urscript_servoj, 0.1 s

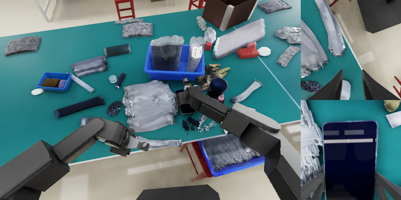R joints -62 10 74 -58 -67 -41 64, 718 -70 26, 30 3 -95, 8 -100 -1, 80. L joints 77 -59 -85 109 68 -60 -71, 445 241 150, 2 -11 -99, -93 36 -6, 32. Torso joints 90. Base. Camera 261 134 795, 53 0 -85, -7 -100 -4
servoj([-1.0795, 0.1759, 1.2861, -1.0071, -1.1681, -0.7070, 1.1113]) # right
rq_move(50) # right
servoj([1.3432, -1.0297, -1.4885, 1.9029, 1.1865, -1.0506, -1.2319]) # left
rq_move(174) # left
set_torso([0.090])
set_base([0.000, 0.000, 0.0000])

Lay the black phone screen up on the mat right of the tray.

servoj([-1.1135, 0.1773, 1.2893, -1.0524, -1.1681, -0.7579, 1.1444]) # right
rq_move(82) # right
rq_move(173) # left
set_base([0.000, 0.000, -0.0004])
